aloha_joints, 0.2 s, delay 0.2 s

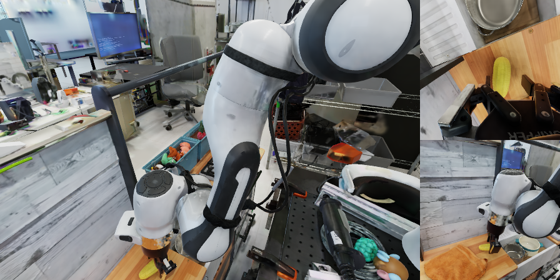R joints 13 63 5 -98 -34 168 -23, 596 224 31, 16 0 -99, -93 32 -15, 62. Camera 306 434 644, 41 -75 -52, -88 -48 0
[0.231, 1.093, 0.081, -1.717, -0.600, 2.931, -0.401, 0.69]

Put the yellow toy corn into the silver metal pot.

[0.247, 1.136, 0.068, -1.663, -0.598, 2.939, -0.389, 0.69]
